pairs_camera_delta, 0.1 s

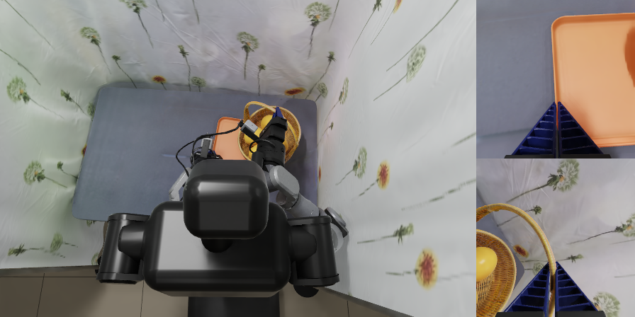R 128 -163 1072, 9 -83 56, 38 -49 -79, 9. L -106 -29 1339, 15 -45 88, 98 19 -7, 5. Camera 1289, 0 -30 -95

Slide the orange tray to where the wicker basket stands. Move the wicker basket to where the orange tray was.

R: position x=+0 y=+0 z=+0 rotation rx=+0.1 ry=+0.0 rz=-0.2 grip=-9 | L: position x=+27 y=+10 z=-2 rotation rx=-0.3 ry=+0.0 rz=-0.1 grip=-5
